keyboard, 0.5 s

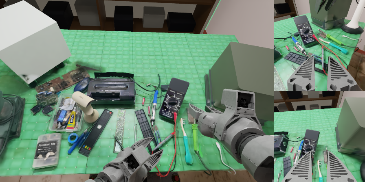R 243 440 210, 8 75 66, 99 0 -12, 50. L 97 551 102, 63 59 50, 62 0 -78, 45. Camera 620, 4 85 53, 100 -5 0

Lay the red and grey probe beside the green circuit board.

R> d1 f2 s1 L> d6 f2 w2
